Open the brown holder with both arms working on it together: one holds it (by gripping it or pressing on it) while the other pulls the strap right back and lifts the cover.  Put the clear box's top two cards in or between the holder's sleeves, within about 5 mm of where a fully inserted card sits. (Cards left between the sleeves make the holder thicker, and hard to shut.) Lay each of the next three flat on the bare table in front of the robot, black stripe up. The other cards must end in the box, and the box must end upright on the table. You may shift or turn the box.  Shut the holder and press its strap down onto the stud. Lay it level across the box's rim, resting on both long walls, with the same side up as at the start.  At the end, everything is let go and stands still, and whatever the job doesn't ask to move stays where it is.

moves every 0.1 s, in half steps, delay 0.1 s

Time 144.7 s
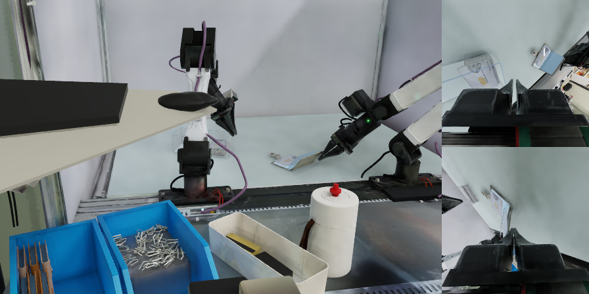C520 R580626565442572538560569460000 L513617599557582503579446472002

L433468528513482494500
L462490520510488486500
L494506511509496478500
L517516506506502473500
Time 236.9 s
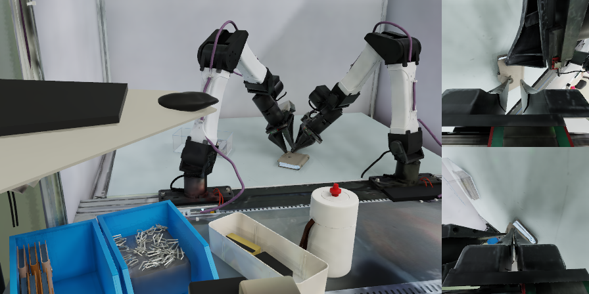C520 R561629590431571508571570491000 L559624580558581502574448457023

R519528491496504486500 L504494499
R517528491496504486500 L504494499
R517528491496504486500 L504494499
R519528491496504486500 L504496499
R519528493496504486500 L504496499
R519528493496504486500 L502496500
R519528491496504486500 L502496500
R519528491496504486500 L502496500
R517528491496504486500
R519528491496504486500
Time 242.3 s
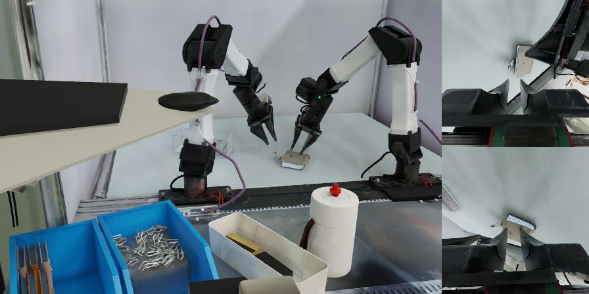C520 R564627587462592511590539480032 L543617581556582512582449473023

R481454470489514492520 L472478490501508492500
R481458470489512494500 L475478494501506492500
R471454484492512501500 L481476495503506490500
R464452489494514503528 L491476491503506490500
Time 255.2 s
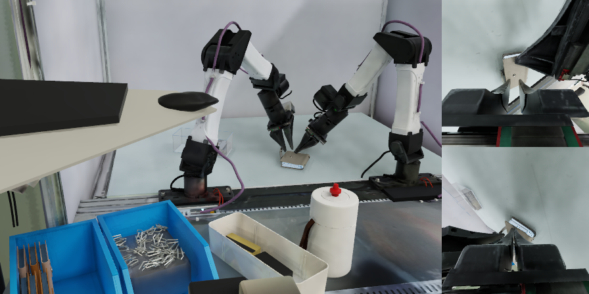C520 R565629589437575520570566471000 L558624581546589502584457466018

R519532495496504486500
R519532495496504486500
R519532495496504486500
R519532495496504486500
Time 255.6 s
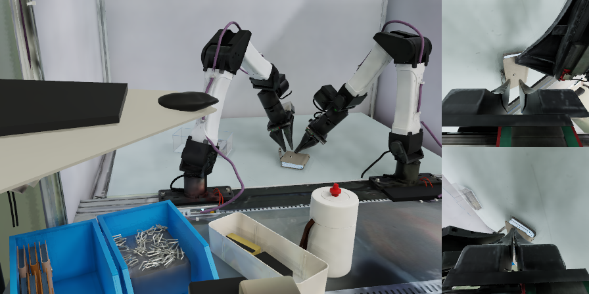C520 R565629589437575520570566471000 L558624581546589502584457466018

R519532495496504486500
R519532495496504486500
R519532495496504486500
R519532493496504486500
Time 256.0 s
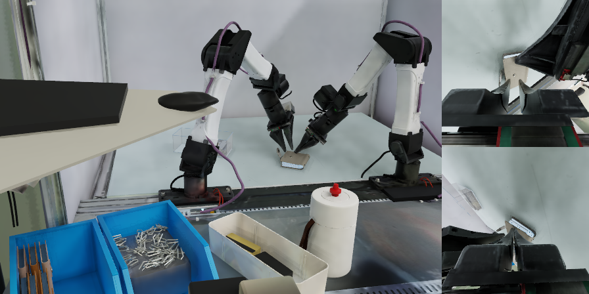C520 R565629589437575520570566471000 L558624581546589502584457466018

R519532495496504486500
R519532495496504486500
R521532495496504486500
R519532493496504486500
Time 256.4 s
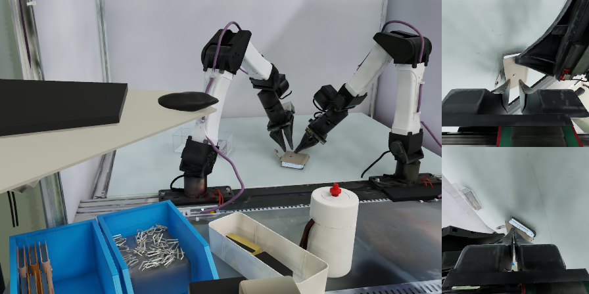C520 R565629589437575520570566471000 L558624581546589502584457466018

R519532493496504486500
R519532493496504486500
R521532495496504486500
R521532495496504486500
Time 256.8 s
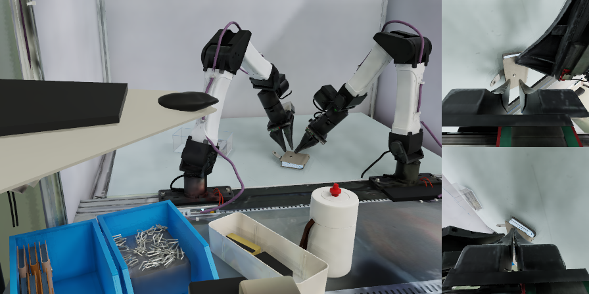C520 R565629589437575520570566471000 L558624581546589502584457466018

R521532495496504486500
R519532493496504486500
R519532493496504486500
R519532493496504486500
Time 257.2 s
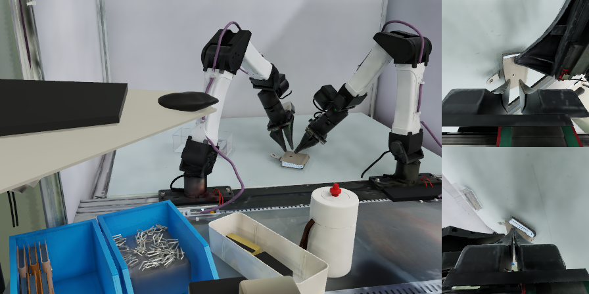C520 R565629589437575520570566472000 L558624581547589502583457466018

R521532495496504486500
R521532495496504486500
R521532495496504486500
R519532493496504486500
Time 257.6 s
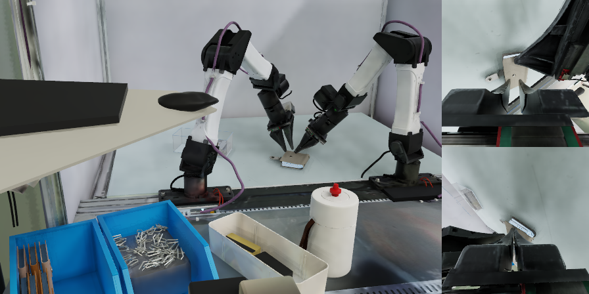C520 R565629589437575521570566472000 L558624581547589502583457466018

R511514494497502492500 L477494509498498488507
R502498498498500500500 L456490519494496475507
L439488523492496463514
L431480540497494454509
R495492497493498491500 L443484539503498451514
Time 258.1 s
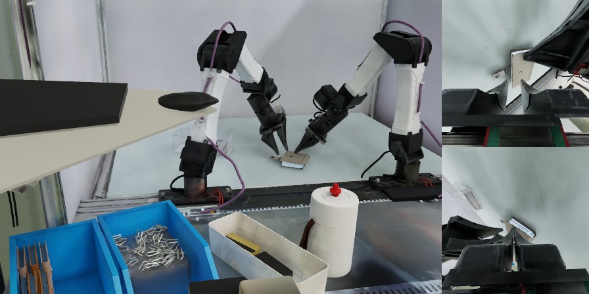C520 R565629589437575520570566472000 L551626581554584498581448473029

R492486497489498483500 L462492528505502453508
R490484499487498480500 L475496520506506459506
R482486499485498478500 L492500513508508471500
R477492495483498478500 L501506510507508479500
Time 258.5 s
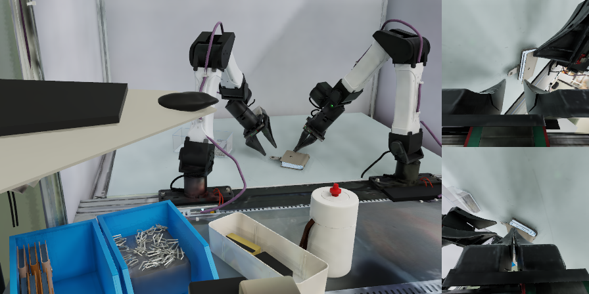C520 R564628590444580519574559469000 L543626585569572500571433478040

R475496494483498480500 L505516505504506487500
R480496491486500486500 L502520502501506494500
R489496492489502492500 L502524500
R495500491492502497500 L502526500
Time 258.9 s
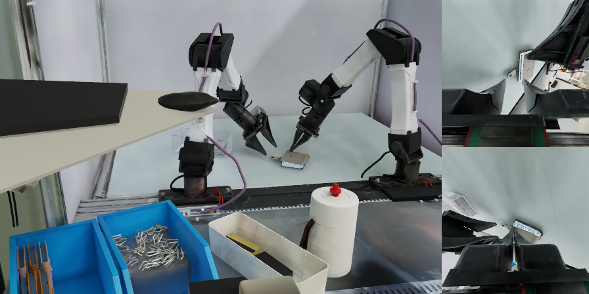C520 R561628591452587514581550468000 L544627586573568500566429475040

R493502491492502501500 L502524500
R493504491492502501500 L500522500
R493508491492502501500 L498516498
R493510491492500501500 L498512498
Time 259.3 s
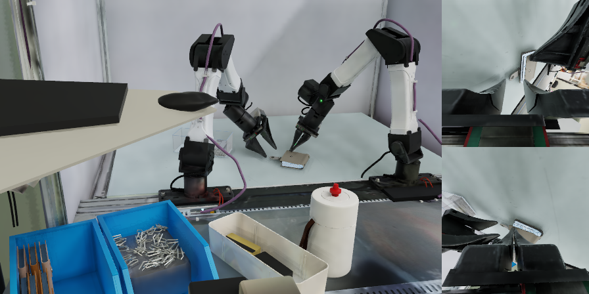C520 R561628591453587513581549468000 L544629586573568501566429475040

R493512491492500501500 L498512498
R495510491492500501500 L498512498
R495510491492502501500 L498510498
R495510491492502501500 L498508498
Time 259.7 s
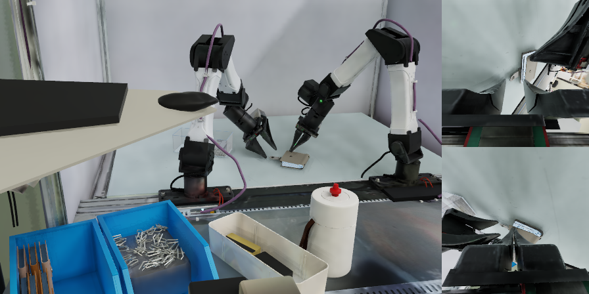C520 R561629591453587513581549468000 L544630586573568500566429474040

R495510491492500501500
R495510491492500501500
R495510491494500501500
R495510491494500501500
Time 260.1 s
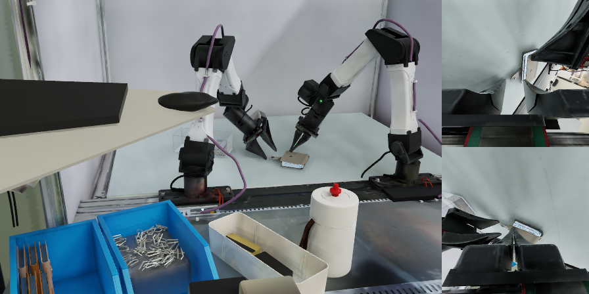C520 R561629591453587513581549467000 L545630586574568499565429474040

R495510491494500501500
R495508491494500501500
R495508491494500501500
R495508491494500501500
R495510491494500501500
R495510491494500501500
R499512492496502499500 L506500497
R503516493495502497500 L512500496
R507520493497502494500 L515500494
R511524494497502492500 L517502493
R514528496499502490500 L521502491
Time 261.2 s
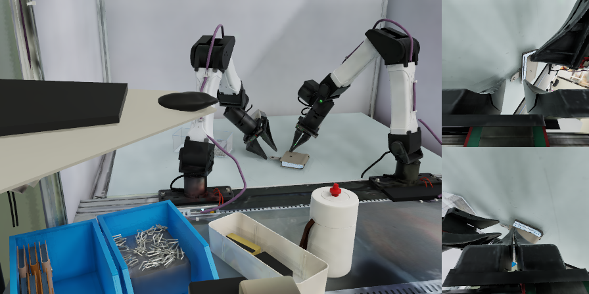C520 R561629591453587513581549467000 L545630586574567499565429473040

R518532497498502488500 L519500491
R518532497498502488500 L517496493
R518532497498502488500 L516494496
R518532497498502488500 L516488496
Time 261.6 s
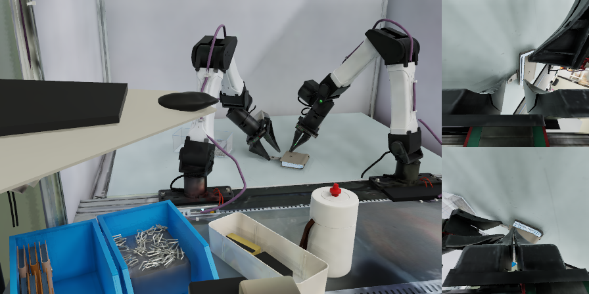C520 R561629591453587513581549467000 L547631585574567498564428473040

R518532497498502488500 L518482495
R518532497498502488500 L519478495
R518532497498502488500 L520474497
R518532497498502488500 L516474500504494501500
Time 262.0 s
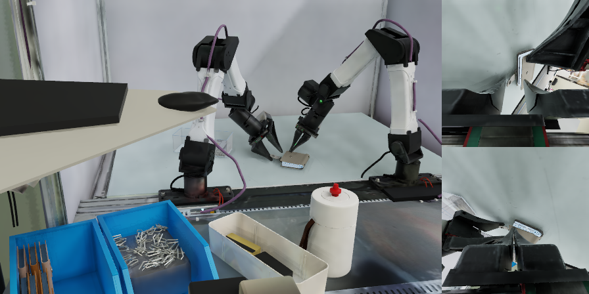C520 R561629591453587513581549467000 L549630583574567497564428474040

R518532497498502488500 L516474502504494501500
R518532497498502488500 L519472503506494501500
R518532497498502488500 L515474504508496501500
R518530497498502488500 L517476504508496501500
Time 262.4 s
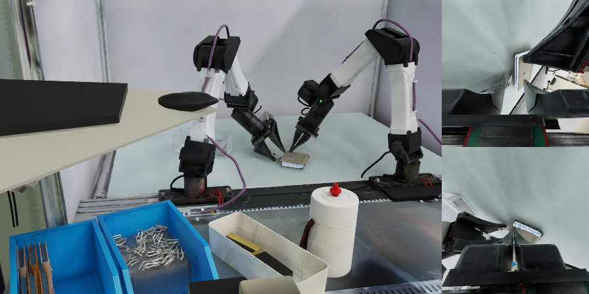C520 R561629591453587513581549467000 L552630582574567496564427475040

R518532497498502488500 L517476506508494501500
R518532497498502488500 L515478506508494501500
R518532497498502488500 L511478506508494501500
R518532497498502488500 L507478509508494503500
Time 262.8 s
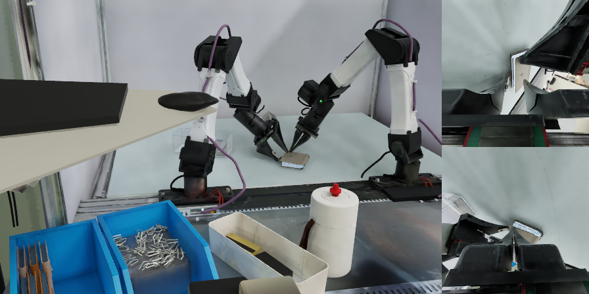C520 R561629591453587513581549467000 L554630581574567496564427475040

R518532497498502488500 L504478512508494503500
R518532497498502488500 L504478512508496503500
R518532497498502488500 L504476512508496503500
R518532497498502488500 L503478510508496501500
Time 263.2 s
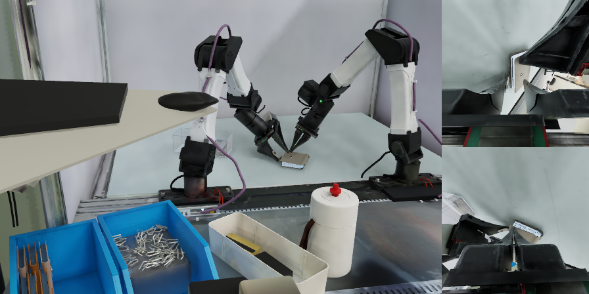C520 R561629591452587513581549467000 L554629581574567496564427475040

R518532497498502488500 L501484508506496501500
R518532497498502488500 L501492504
R518530497498504488500
R518532497498502488500
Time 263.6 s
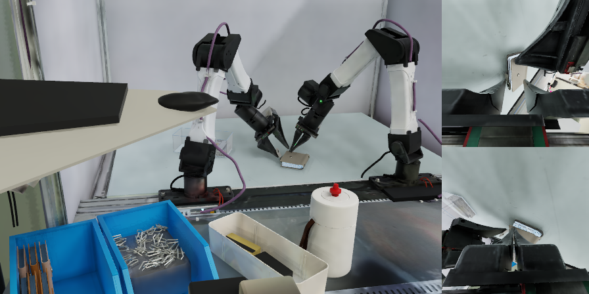C520 R561629591452587513581549467000 L554627582574568500565429474040

R518532497498502488500 L502504500
R518532497498502488500 L502504500
R518532497498504488500 L502504500
R518532497498502488500 L500504500
R518530497498502488500 L500504498
R518530497498502488500 L500504498
R518530497498502488500 L500504498
R518532497498502488500 L500504498
R518532497498502488500 L503506495496504501500
R518530497498502488500 L505508495492506503500
R518532497498504488500 L509508495492506503500
R518532497498504488500 L511508492494506503500
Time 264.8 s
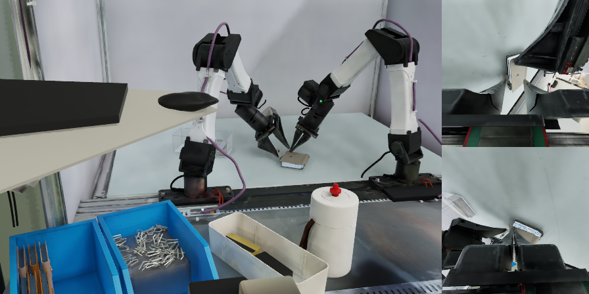C520 R561629591452587513581549467000 L554627582574568500565429474040

R518532497498502488500 L511506492494506501500
R518530497498502488500 L511502492496504501500
R518532497498504488500 L511502494496504501500
R518530497498504488500 L511502494496504501500
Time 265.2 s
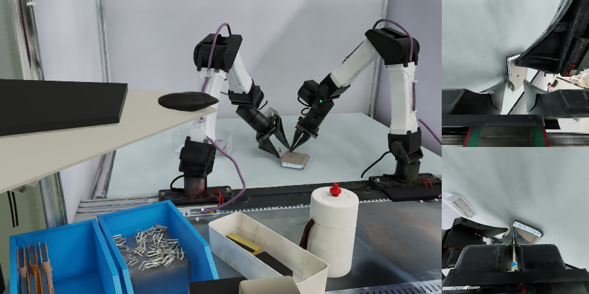C520 R561629591452587513581549467000 L555627582573568499566429474040

R518530497498502488500 L509502495496504501500
R520532497498502488500 L509502495496504499500
R518532497498504488500 L509502495494504499500
R518532497498502488500 L509500495496504499500
R518530497498502488500 L509500495
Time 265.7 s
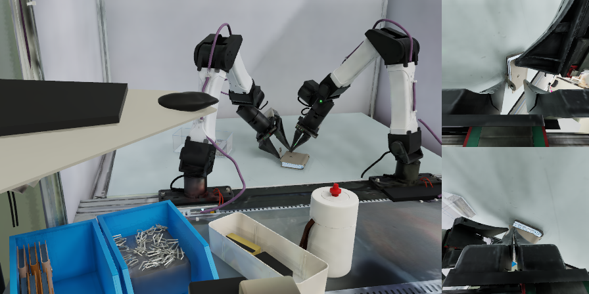C520 R561629591452587513581549467000 L555628582573569499566429474040

R518530497498504488500 L503496495
R520530497498504488500 L500492502
R520532497498504488500 L500492502
R520532497498504488500 L498492502
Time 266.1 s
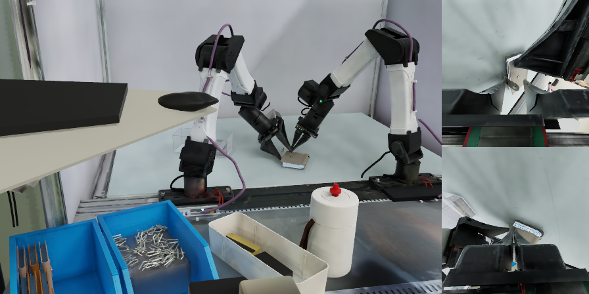C520 R561629591452587513581549467000 L556629581572569497566430474040

R520532497498504488500 L498492500
R520532497498502488500 L498494500
R520532497498504488500 L500494500
R520532497498504488500 L500494500
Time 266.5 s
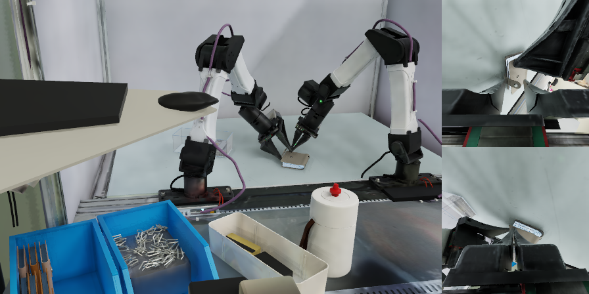C520 R561629591452587513581549467000 L556628581573569497566429474040

R520532497498504488500 L500496500
R520532497498504488500 L500496500
R520532497498504488500 L502496500
R520532497498504488500 L502496498
R520532497498504488500 L502496500
R520532497498504488500
R520532497498504488500
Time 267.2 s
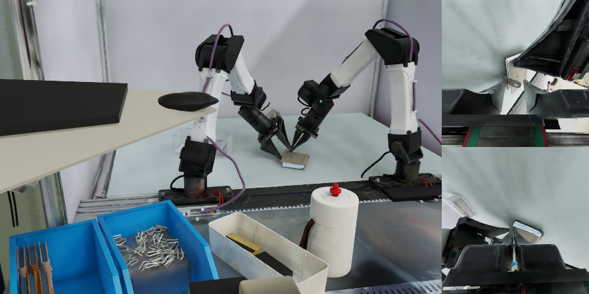C520 R561629591452587513581549467000 L556628581573568496565429474040

R520530497498504488500 L502492500501502504500
R520532497498502488500 L502486500501502508500
R520532497498504488500 L506482499504502516493
R519532495498502488500 L510482499507500523493
R519532495498502488500 L514486496512500529487
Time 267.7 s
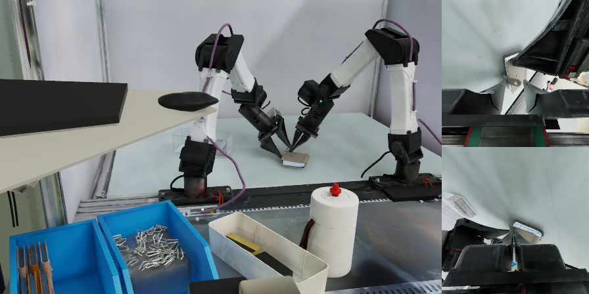C520 R561629591452587513581549467000 L556627581571570495567430474038

R519532495498502488500 L519482493514500528491
R519532495498502486500 L519480493513502518493
R519532495498502486500 L518480495510500511493
R519532495498502486500 L516480496507500505493
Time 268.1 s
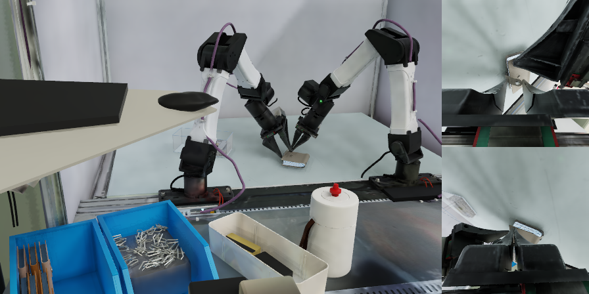C520 R561629591452587513581549467000 L556628581562579498575440471034

R519532495498502486500 L516478496506500501490
R519532495498502488500 L516478496
R519532495498502488500 L516478496506500501504
R519532495498502486500 L516478496
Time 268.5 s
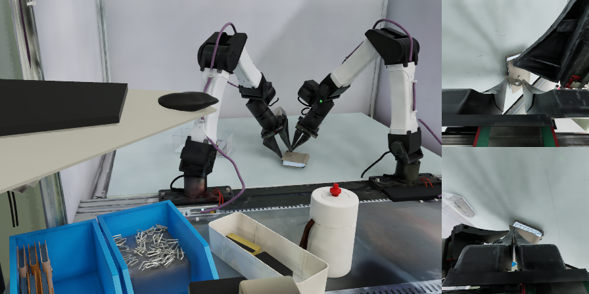C520 R561629591452587513581549467000 L556628581560580499576442471033

R519532495498502486500 L514478496
R519532495498504486500 L514478498501502494500
R519532495498504486500 L512480498501504492500
R520532497500504486500 L512480498503504492500
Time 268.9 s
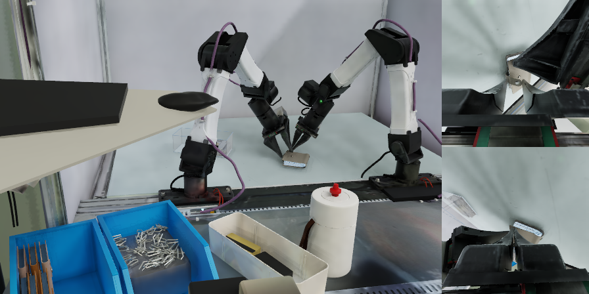C520 R561629591452587512581549467000 L557628581557582500579445472033

R520532497500504486500 L512480500503506492490
R520532497500504486500 L512480500503506492504
R520532497500504486500 L512482500503506492500
R520532499500504486500 L512482500503504492500
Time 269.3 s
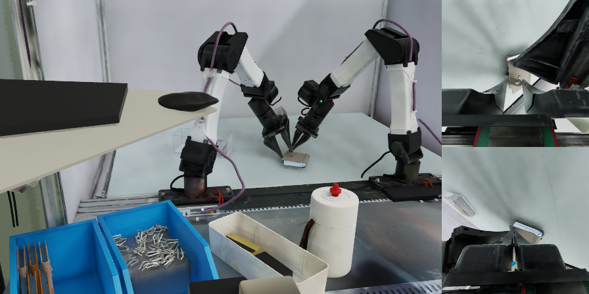C520 R561629591452587512581550467000 L557628580557582500579445472033

R520532499500504486500 L512484502503504492500
R522532499500504486500 L512484502503504492500
R522534501502504486500 L513484504505504491490
R522534501502504486500 L513486504505504491490
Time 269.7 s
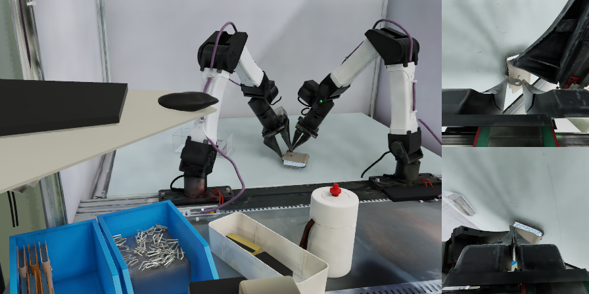C520 R560629590451586511580550467000 L556627580557582499579445472033

R522534501502504484500 L513486504505504491504
R522534501502504484500 L513486504503504492500
R522534501502504484500 L513486504503504492500
R522534501502504484500 L513488504503502492490
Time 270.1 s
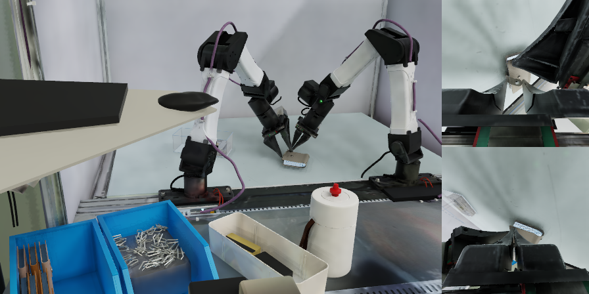C520 R560628590451586511580550467000 L556627580557582499579445472034

R522534501502504484500 L513488504503502492490
R522534501502504484500 L513488504501502492504
R522534501502504484500 L513488504501502492500
R522534501502504484500 L513488504501502492500
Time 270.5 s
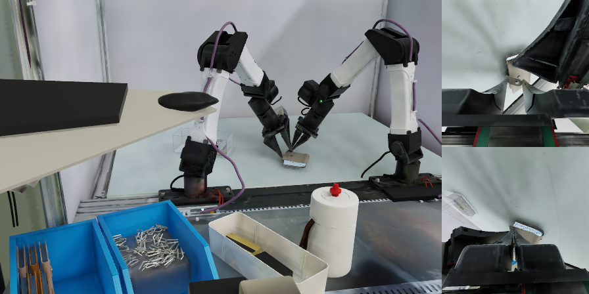C520 R560628590451586511580550467000 L556627580557582500579445471034

R522534501502504484500 L513488504501502492490
R522534501502504486500 L513488504501502492490
R522534501502504484500 L508494503501502490506
R522534501502504484500 L504498501500502486500
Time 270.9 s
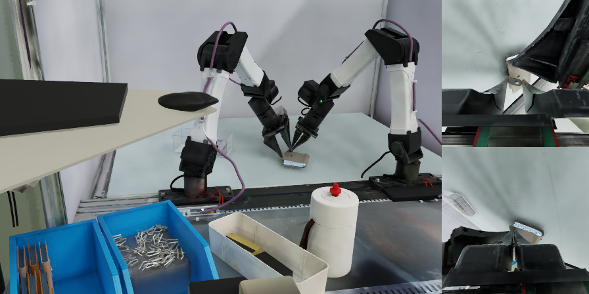C520 R560628590451586511580550467000 L556627580557582500579445471034

R522534501502504484500 L502504500498502484500
R522534501502504484500 L500506500498502486500
R520532499500504486500 L484536500494496499509
R520530499500504486500 L445604494482486529500
